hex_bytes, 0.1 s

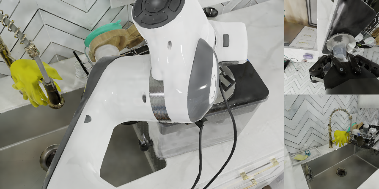R 161 500 402, 42 84 35, -60 -4 80, 45. Camera 832, 0 82 57, 100 1 0

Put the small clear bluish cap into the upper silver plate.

8137FF8177FD7F97FDEEE
